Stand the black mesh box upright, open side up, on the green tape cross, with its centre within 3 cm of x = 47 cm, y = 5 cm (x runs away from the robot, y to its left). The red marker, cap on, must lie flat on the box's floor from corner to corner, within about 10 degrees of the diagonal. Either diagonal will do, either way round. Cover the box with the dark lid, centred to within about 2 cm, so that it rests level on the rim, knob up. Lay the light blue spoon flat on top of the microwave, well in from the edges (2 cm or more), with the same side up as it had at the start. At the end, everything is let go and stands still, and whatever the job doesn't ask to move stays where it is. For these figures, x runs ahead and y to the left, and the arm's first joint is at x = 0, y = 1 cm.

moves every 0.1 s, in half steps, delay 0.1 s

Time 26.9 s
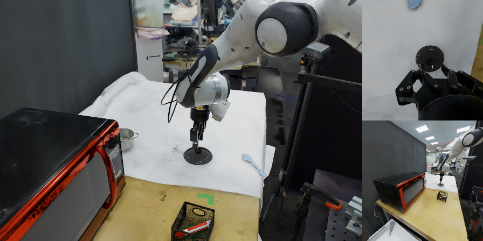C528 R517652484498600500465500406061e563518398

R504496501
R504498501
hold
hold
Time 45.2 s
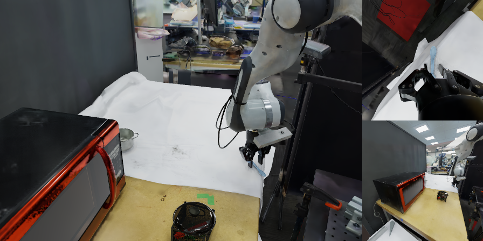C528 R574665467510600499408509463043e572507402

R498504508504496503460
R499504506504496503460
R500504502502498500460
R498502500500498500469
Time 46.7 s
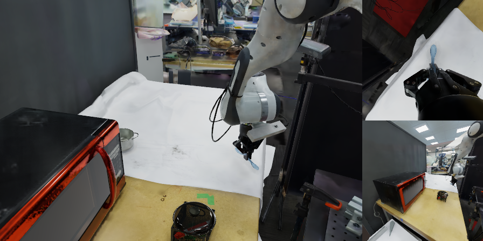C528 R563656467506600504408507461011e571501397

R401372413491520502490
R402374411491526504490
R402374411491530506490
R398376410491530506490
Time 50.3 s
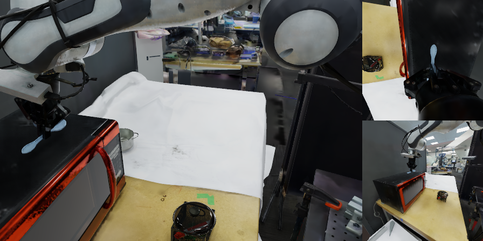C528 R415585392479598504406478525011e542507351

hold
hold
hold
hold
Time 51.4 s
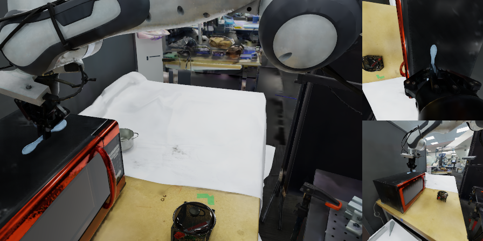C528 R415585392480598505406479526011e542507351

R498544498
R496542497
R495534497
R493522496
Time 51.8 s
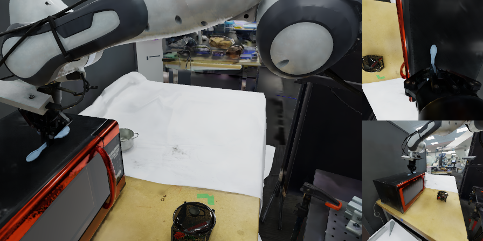C528 R416591392482598505405481526011e541509351

R493512496497500505490
R493506496497500505490
R493502496497500505490
R493502496497500505490
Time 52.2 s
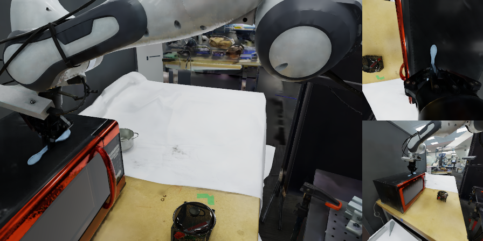C528 R416593392482598505405481526011e541510351

R493502496497500505490
R495504497497500505514
R499502496497500504514
R501502496498500502514
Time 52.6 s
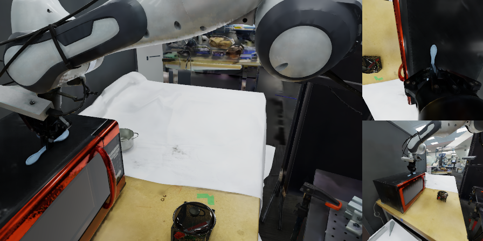C528 R415593392480598506406479526014e541510351

R503498496498498502506
R503494496
R505496497
R505496497
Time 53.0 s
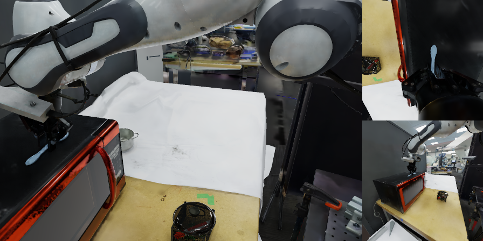C528 R414593392479598505406478526025e541510351

R504496499
R502496498
hold
hold
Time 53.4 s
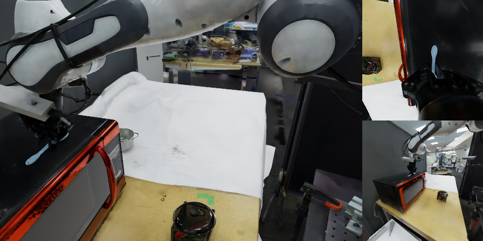C528 R415593391479598504406478526025e541509351

hold
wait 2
R498484502
R498468502
R504436499500502500540
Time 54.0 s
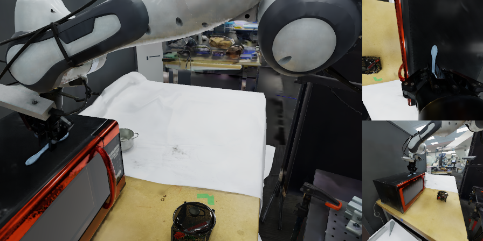C528 R415592391479598504406478525025e542508351

R511410498500502498540
R540396492499502496540
R567394489501502494540
R593410486502502492540
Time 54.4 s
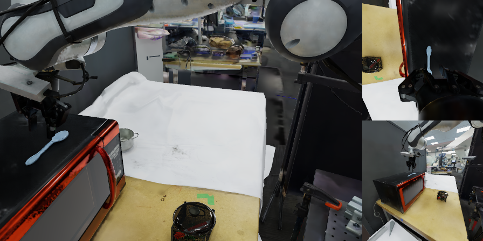C528 R415580391476597503406476525050e544502350

R610428481502500490534
R604452482504500491524
R588470487504500493515
R562488496505500495506
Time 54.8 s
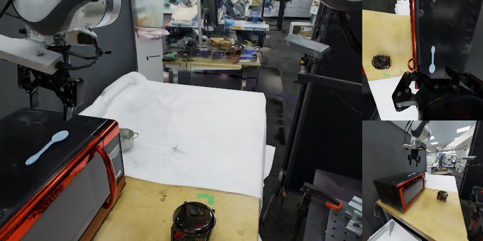C528 R425569387477597502406478526085e552488347

R540498504507500495500
R524502511507502497500
R514502513509502498500
R507500514509502498500
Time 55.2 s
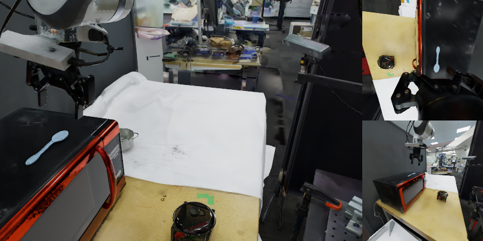C528 R431568386478598501406479526088e557483346

R505498513509502498500
R502496511506502499500
R501496506
R501498504
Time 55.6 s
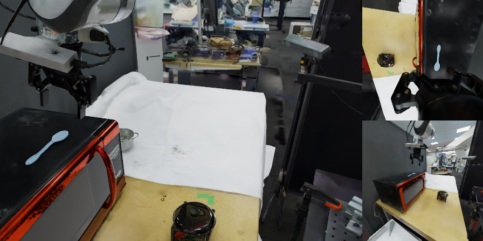C528 R432568387479598503405479525088e557483345

hold
hold
hold
hold
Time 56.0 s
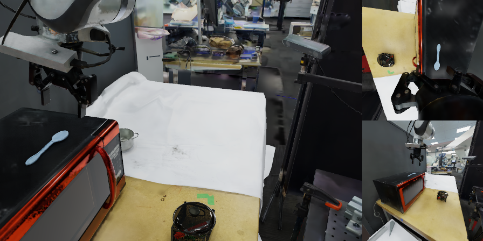C528 R432568387479598504406478526088e557482345

hold
hold
hold
hold
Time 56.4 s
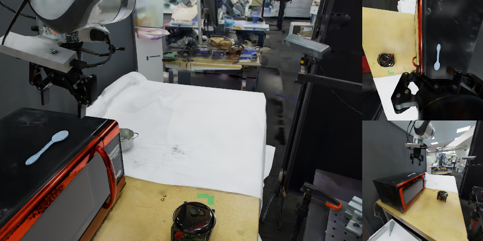C528 R432568387479598504406478526088e557482345

hold
hold
hold
hold
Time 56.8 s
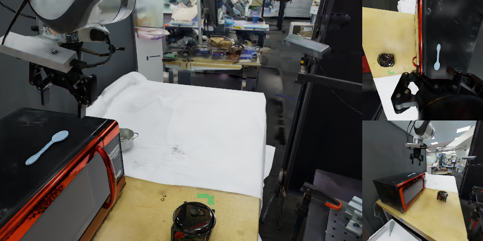C528 R432568387479598504406478526088e557482345

hold
hold
hold
hold
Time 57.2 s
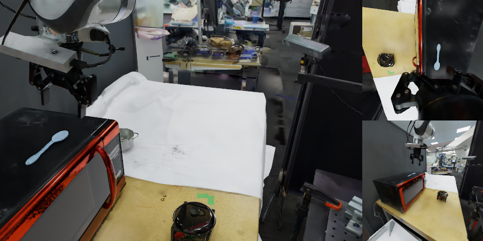C528 R432568387479598504406478526088e557482345

done
